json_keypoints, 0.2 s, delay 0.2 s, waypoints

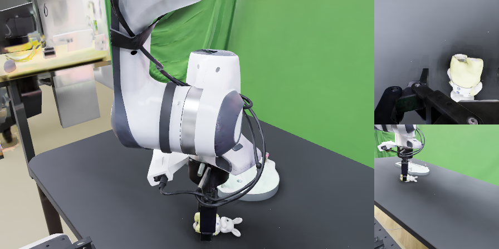R 395 154 22, -1 1 -100, 62 79 0, 85. Camera 69 -237 499, 52 73 -45, 81 -58 0
{"arm": {"points": [395.8, 153.1, 142.1, 362.1, 112.4, 22.2, 427.1, 195.4, 22.0]}}

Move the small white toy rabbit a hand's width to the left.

{"arm": {"points": [395.9, 156.5, 143.5, 376.0, 130.8, 23.5, 415.4, 182.2, 23.4]}}
